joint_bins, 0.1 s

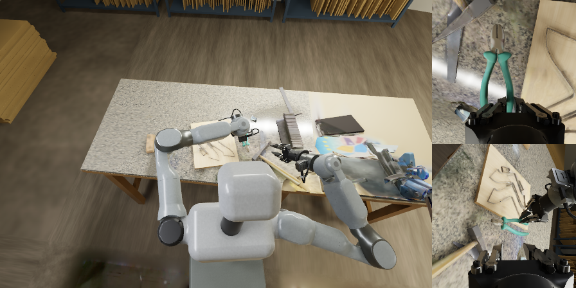R joints 51 -23 -65 132 17 5 -59, 393 -259 212, 62 49 -61, 61 20 77, 38. L joints 137 84 -103 -80 8 0 65, 574 -111 90, 40 -11 -91, -18 96 -20, 15. Camera -148 43 1234, 50 -1 -87, -5 -100 -2

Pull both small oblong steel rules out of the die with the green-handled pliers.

128 143 126 130 115 133 134 109 123 114 133 107 146 132 115 0
